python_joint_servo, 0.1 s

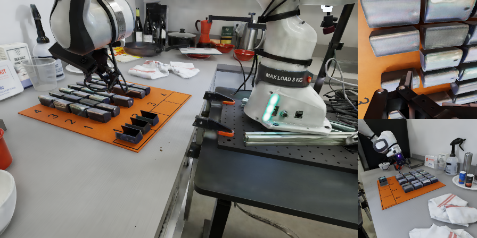R joints 69 48 -52 -130 51 161 79, 551 41 81, 21 -27 -94, 96 -10 25, 87. Camera 94 594 350, 25 -83 -50, -95 -32 5
arm.servo_j([1.207, 0.836, -0.903, -2.276, 0.882, 2.816, 1.378])
arm.gripper.move(0.087)

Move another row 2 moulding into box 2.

arm.servo_j([1.234, 1.019, -0.910, -2.199, 0.846, 2.800, 1.480])
arm.gripper.move(0.088)
